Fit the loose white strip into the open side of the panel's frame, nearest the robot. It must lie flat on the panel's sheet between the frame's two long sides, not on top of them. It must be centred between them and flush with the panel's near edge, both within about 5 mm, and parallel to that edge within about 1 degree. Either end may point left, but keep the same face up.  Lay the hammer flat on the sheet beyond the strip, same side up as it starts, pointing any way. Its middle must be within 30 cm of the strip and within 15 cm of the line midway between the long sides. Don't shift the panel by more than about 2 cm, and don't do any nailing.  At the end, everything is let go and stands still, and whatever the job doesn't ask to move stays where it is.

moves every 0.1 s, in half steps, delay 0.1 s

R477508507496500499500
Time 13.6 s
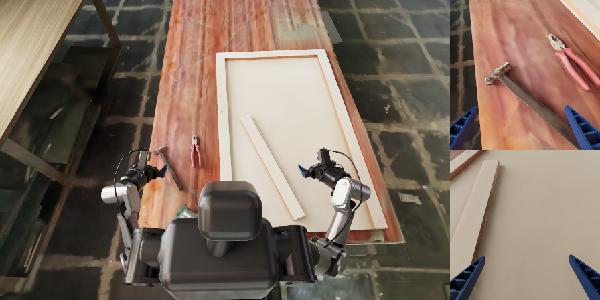C560 R598771389468561572592502539101e594750283 L416771388521558578597500474101e416762281

R456516514492500497500
R436518519491498495500e509492507
R432520519489500493500e515488508
R441522514489498491500
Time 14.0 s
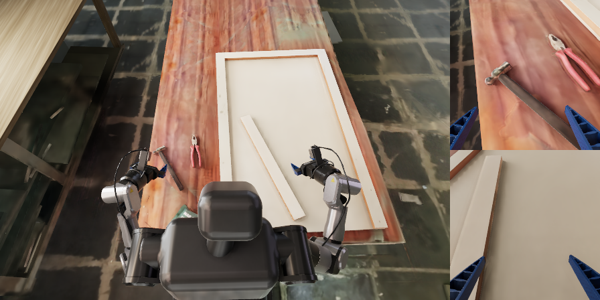C560 R589775392470566569593503538101e594750285 L416771388521558578597500474101e416762281

R438518519491496493494
R434520521489498493494
R436518519489498495500e507488533
R436516521491498495500e511482535
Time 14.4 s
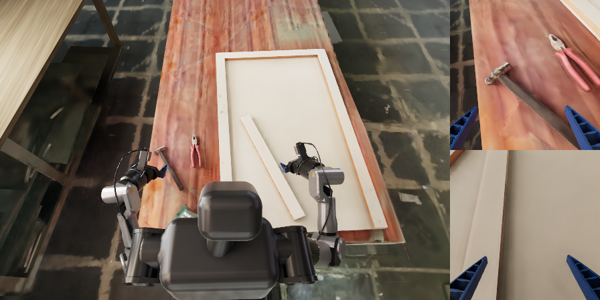C560 R576779396473573563593502537096e593749291 L416771388521558578597500474101e416762281

R442518520491498491500
R440516518491498495500
R463508511
R471508510496500499500e509482523
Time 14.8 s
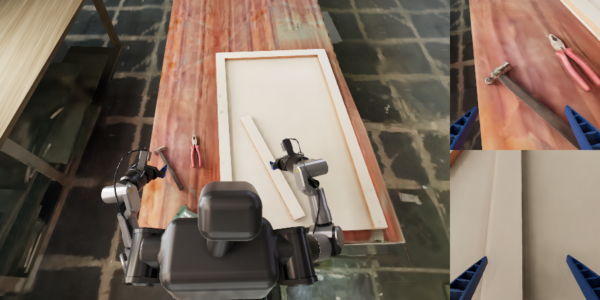C560 R565783399475578558593501538095e592747298 L416771388521558578597500474101e416762281

R471512510494500497500e514478526
R475510507495498495500
R479506507495500497500
R481506507
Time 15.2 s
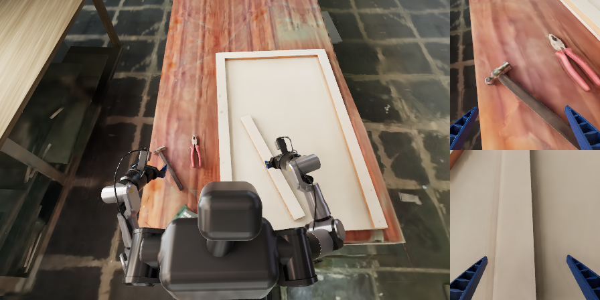C560 R560785401477580555593501537095e593745302 L416771388521558578597500474101e416762281

R485504506e510482515
R488504504498500498500e516478512
R494504503
R491504505
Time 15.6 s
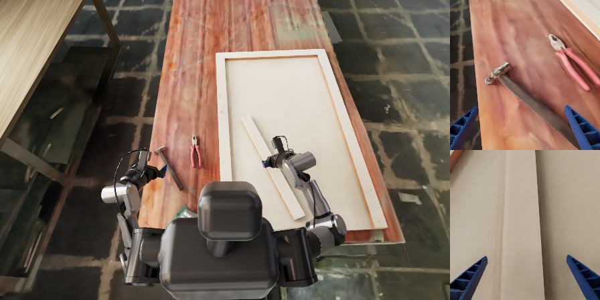C560 R557785402477581554593501537095e594743305 L416771388521558578597500474101e416762281

R490504503498500498500
R488504504e510484513
R494500503e511484509
hold
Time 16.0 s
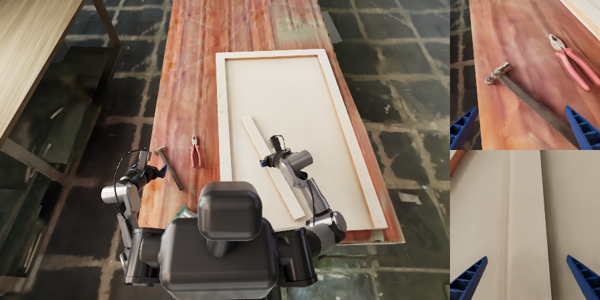C560 R555786403478582553593501537095e594742307 L416771388521558578597500474101e416762281

hold
hold
R500516500500500500491
R500530500500500500491
R499536496498500500495
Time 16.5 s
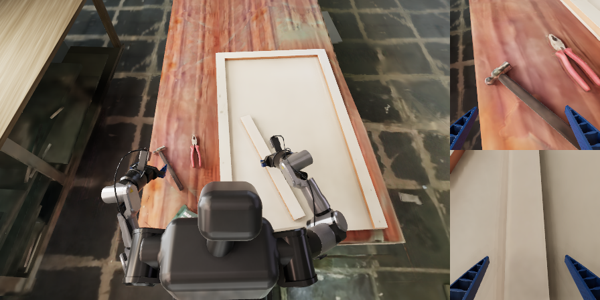C560 R555787403478581554593500538089e594741307 L416771388521558578597500474101e416762281

R500522498
R500516500498500500494
R500516500500500500494e504498499
R498516500e504498497
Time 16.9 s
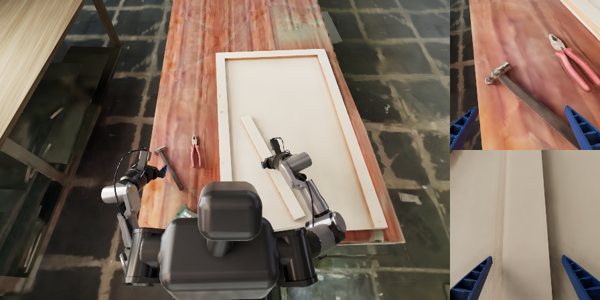C560 R555792403478582553593501538083e594743306 L416771388521558578597500474101e416762281

R502516498
R502516498
R500514498
R500514498
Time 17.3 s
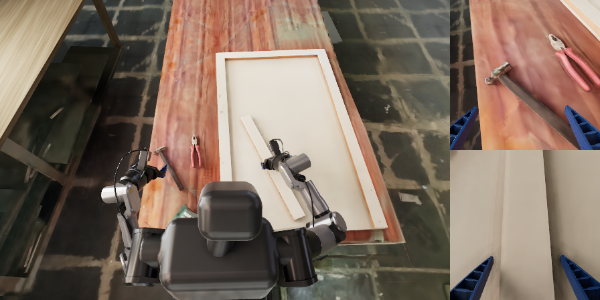C560 R555794403478582553593501538081e594742306 L416771388521558578597500474101e416762281

R500512500
R500508498500500500460
R498504498500500500460
R498502500500500500460
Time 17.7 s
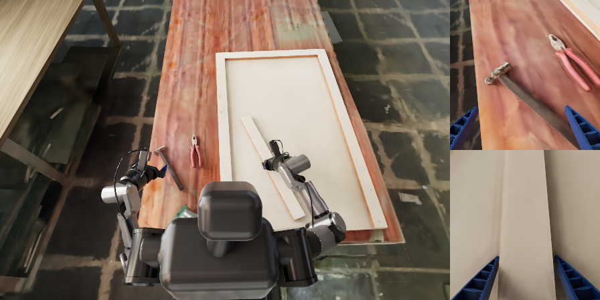C560 R555796403478582553593501538062e594743305 L416771388521558578597500474101e416762281

R498502500500500500460
R498502500500500500460
R500502498500500500460
R500502498
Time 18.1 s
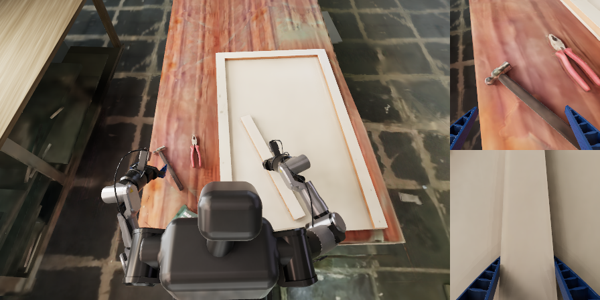C560 R555796403478582553593500538058e594743305 L416771388521558578597500474101e416762281

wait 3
R500472500
R500444500
R514438484502488500490
R527450462504478499490
R536470457502482498490
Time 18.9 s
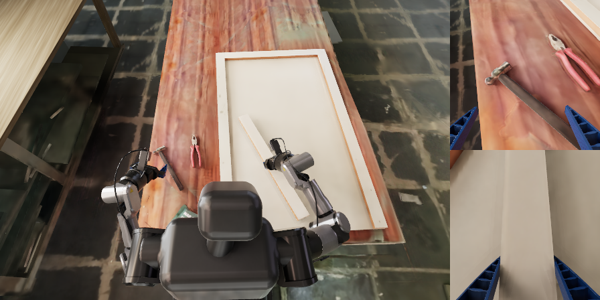C560 R555789398474583550590502544058e597740304 L416771388521558578597500474101e416762281

R534482455502480500490
R535488447504476499490
R539494446502478498490
R537492446502478500490
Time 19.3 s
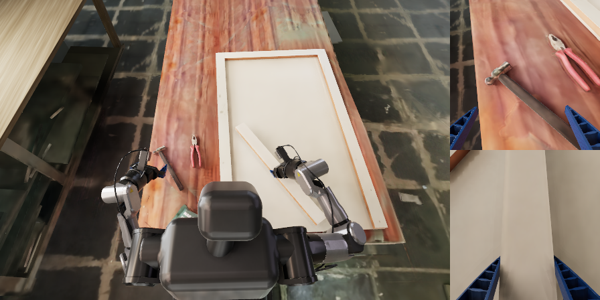C560 R562787387466583545581501559058e606734294 L416771388521558578597500474101e416762281

R537490446502476500490
R537494448500478498490
R535494449500478498490
R537494443502476500490
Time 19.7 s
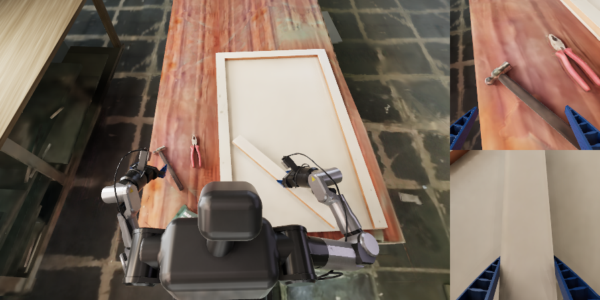C560 R568786375458583538569501573058e611729284 L416771388521558578597500474101e416762281

R537494446502480500490
R537496446500480498490
R537494443500476498490
R535494447500478500490
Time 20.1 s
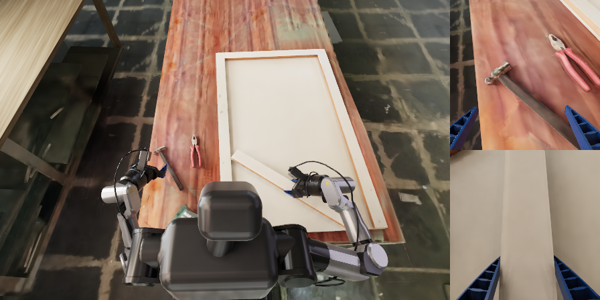C560 R574786362452583530554501584058e613725276 L416771388521558578597500474101e416762281

R535494449500478500490
R535494445502476500490e513464474
R533494449502478500490e513456476
R537496445500478498490
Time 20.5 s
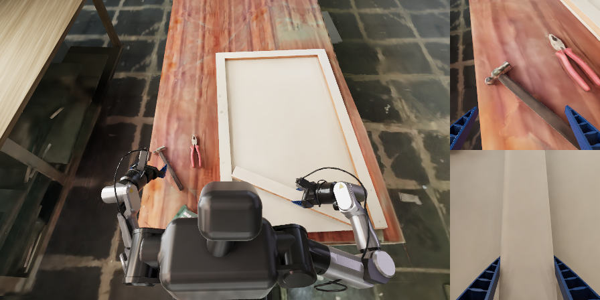C560 R581786350447582521538501593058e614721270 L416771388521558578597500474101e416762281

R537496443500476498490
R533494447500478498490
R525498446500478498490e510454486
R521502445500476498490e513446488
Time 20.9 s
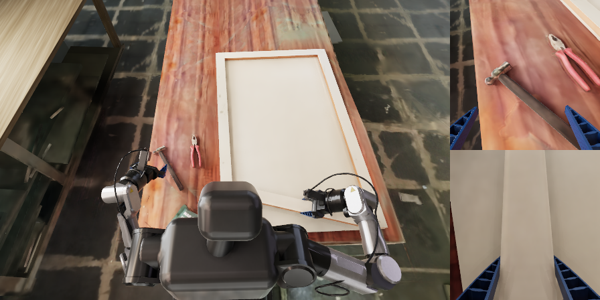C560 R587786338445583511521500598058e615716266 L416771388521558578597500474101e416762281

R521506445497478496490
R510502470500488498490
R504502481502490498490
R499504478502488498490e506460501
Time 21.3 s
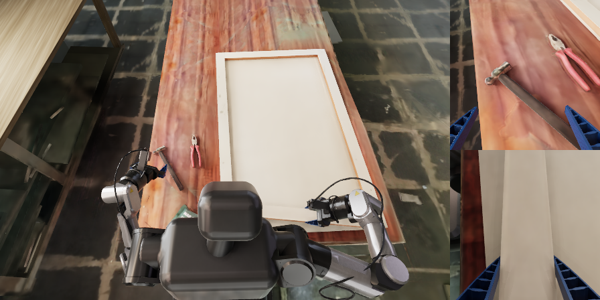C560 R590788328446584503508501600058e616709263 L416771388521558578597500474101e416762281

R499504476500488498490e508454503
R501506476497490496490
R498504484500492498490
R499502490502492498490
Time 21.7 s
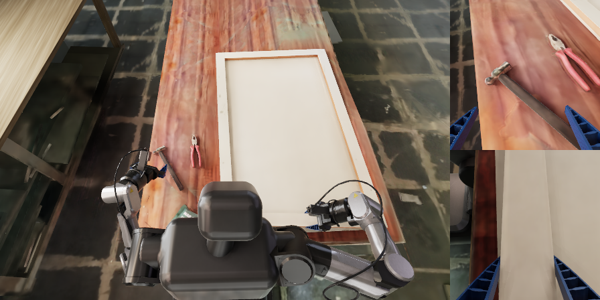C560 R590789323447585499501501600058e617704263 L416771388521558578597500474101e416762281

R499500492e505474505
R499498492502496500490e505470507
R500500488500494498490
R497500492500494500490
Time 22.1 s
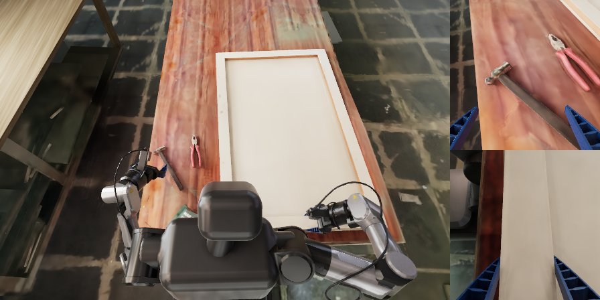C560 R590790320448585498497501600058e618701263 L416771388521558578597500474101e416762281

R498498498
hold
R501498504e503488508
R501496504e503488508
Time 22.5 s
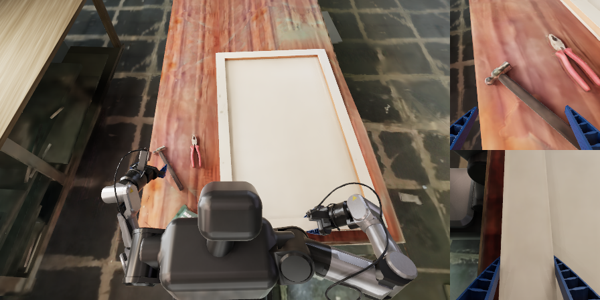C560 R590791319447585497496501600058e618700263 L416771388521558578597500474101e416762281

R501496504
R499498504
R499498504
hold
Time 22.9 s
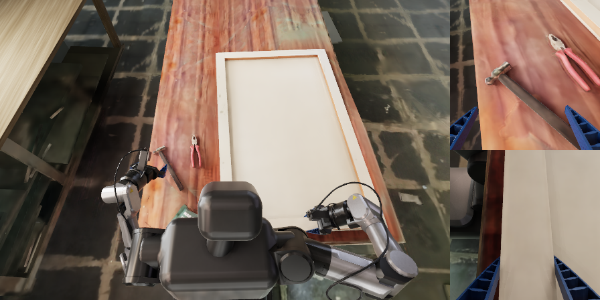C560 R590790320448585497495501600058e618699263 L416771388521558578597500474101e416762281

hold
hold
hold
R492500499500498498490
R482502498
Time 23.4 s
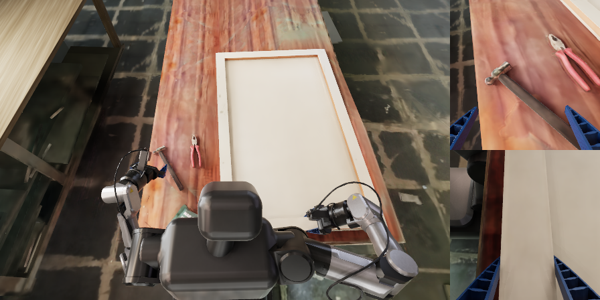C560 R589790320448585497495501600058e618699264 L416771388521558578597500474101e416762281

R484504498
R488506498
R494510497500500502490
R494512499
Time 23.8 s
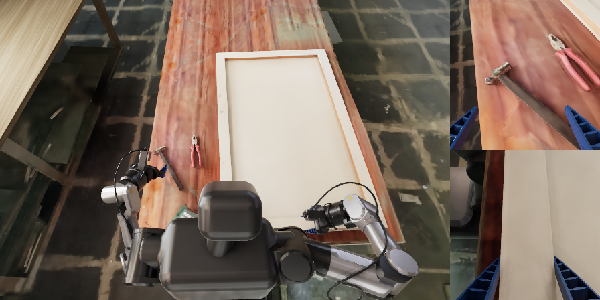C560 R587791320449586497495500600058e618699264 L416771388521558578597500474101e416762281

R494514497499500506490
R494512499499500506490
R494508499
R496506499499500504490
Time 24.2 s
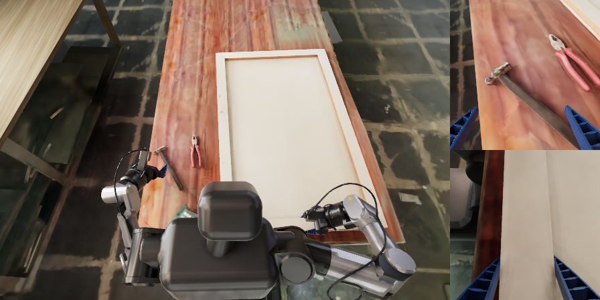C560 R587794320447585497494501600058e618701265 L416771388521558578597500474101e416762281

R498508498499500506490
R498508498
R498508500
R500508500501500504490
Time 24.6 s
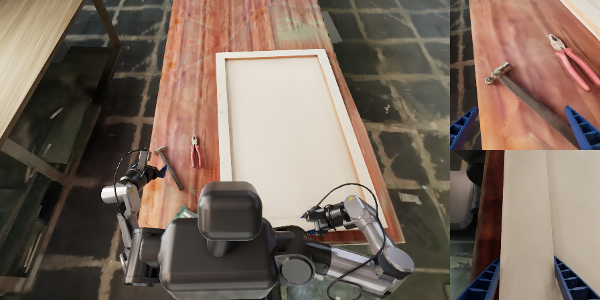C560 R587795320445583496494501600058e618702266 L416771388521558578597500474101e416762281

R500506500
hold
hold
hold
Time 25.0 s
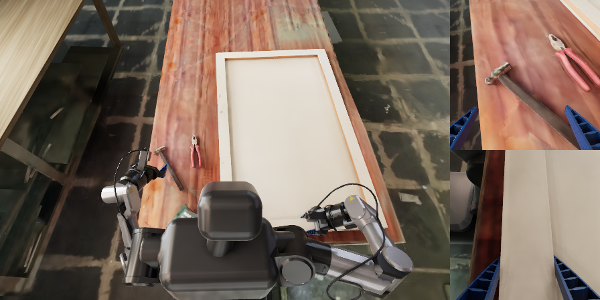C560 R587796320443582496494500600058e618703266 L416771388521558578597500474101e416762281

R500502498500502500528
R500502498500502500528
R500502498500500500523
R500500500500500500505
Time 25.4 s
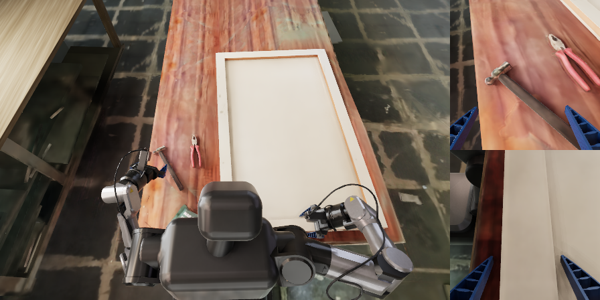C560 R587796320443582497495500600083e618703266 L416771388521558578597500474101e416762281

hold
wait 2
R517462504
R531424508
R548420528501500492500
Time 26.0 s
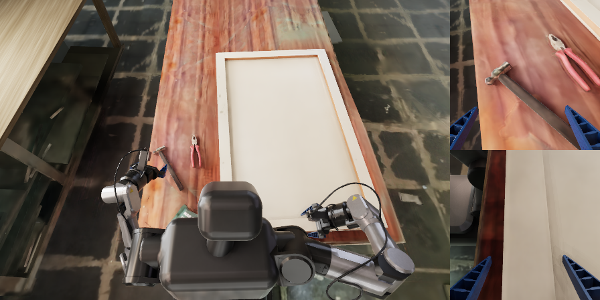C560 R589791320443582497495500600085e618701266 L416771388521558578597500474101e416762281

R556432543501500490500
R556434553501498490500e507448550
R556434557501500490500e504446556
R558436553501500490500
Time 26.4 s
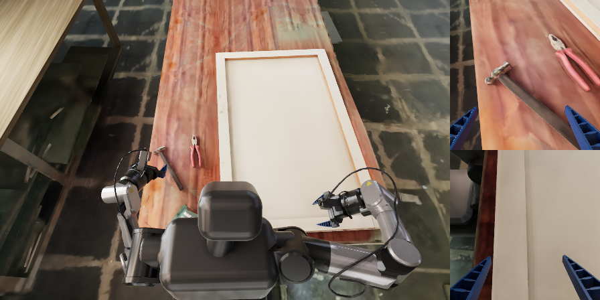C560 R600776329448585497495501600085e619692271 L416771388521558578597500474101e416762281

R558438553501500490500
R533462536501500494500
R510488515
hold
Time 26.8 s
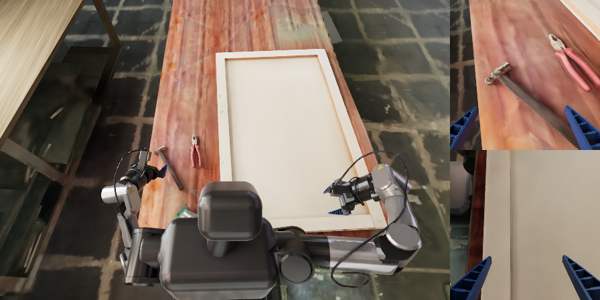C560 R608766337452588497495501600085e619686280 L416771388521558578597500474101e416762281

hold
hold
L499506508498490500495
L500514518496480501495
L510518529494474501489e506502513
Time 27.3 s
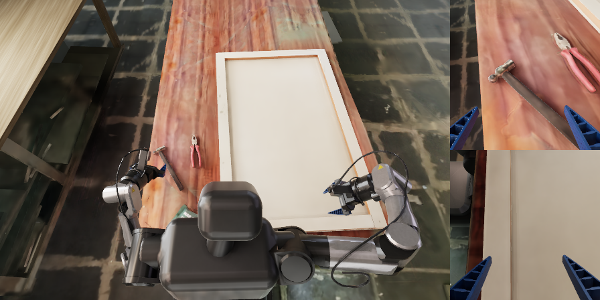C560 R608766337452588497495501600085e619686280 L415772389516560579598500480098e417762282

L509522533492468501492e503498520
L509524533490468503488
L511524537492466501491
L513524537492466499488e520498546
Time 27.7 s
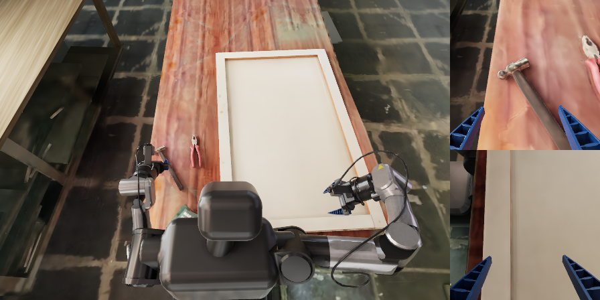C560 R608766337452588497495501600085e619686280 L414777395495565576600501506084e421763287

L513526535492466497492e507490550
L505514522494484501500
L509514519494486499491
L501518520494476499492
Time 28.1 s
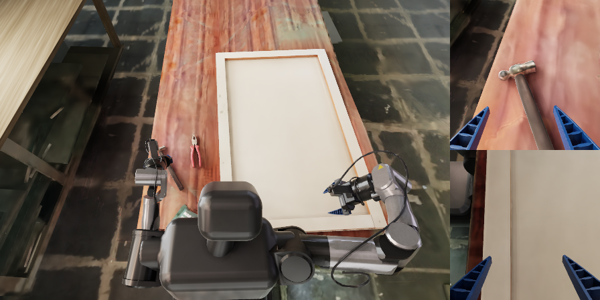C560 R608766337452588497495501600085e619686280 L416781401481569570597500526072e423761295

L505514524494480501500e431462542
L500508512497492505500
L503506510498494502492
L501510510496490499492e481480525
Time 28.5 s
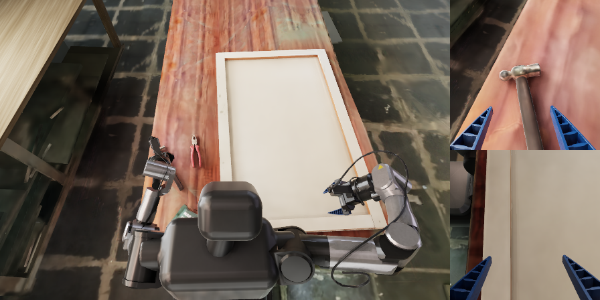C560 R608766337452588497495501600085e619686280 L416784404473571565592500538065e416757302

L500506512496490501495
L499504510498492500500
L503508508498492500500e489484522
L501508508498490500500e485480524
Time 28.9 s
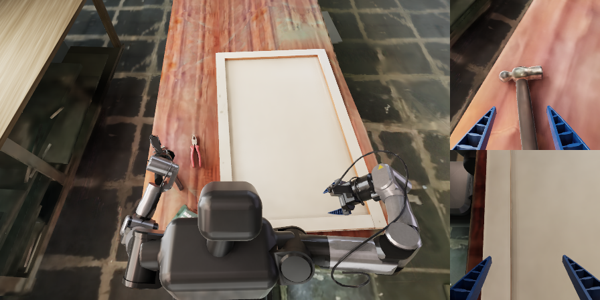C560 R608766337452588497495501600085e619686280 L416786406469572562589499545059e414754306

L499506508496492501500
L501504506
L503502504
Le492494503
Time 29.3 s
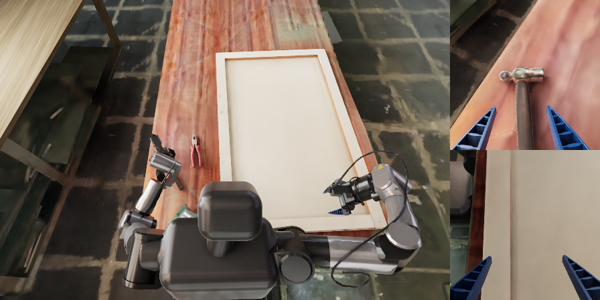C560 R608766337452588497495501600085e619686280 L416787408466573559587500549059e413751310

Le492494503
hold
hold
hold
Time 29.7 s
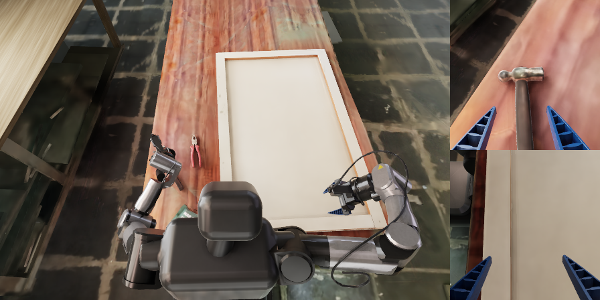C560 R608766337452588497495501600085e619686280 L416787408466573559587500549059e413751310

L502516500
L502532500
L503538495
L501522496
L502518498500500500492
